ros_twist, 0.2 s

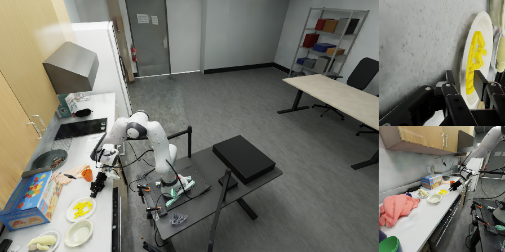R 522 -136 222, 65 55 -53, 39 35 85, 30. Camera 318 881 1377, -40 -71 -58, -87 49 0

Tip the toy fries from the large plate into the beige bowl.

twist: {linear: {x: 0.003, y: 0.001, z: 0.001}, angular: {x: 0.00, y: 0.00, z: 0.00}}
gripper: {position: 0.030}
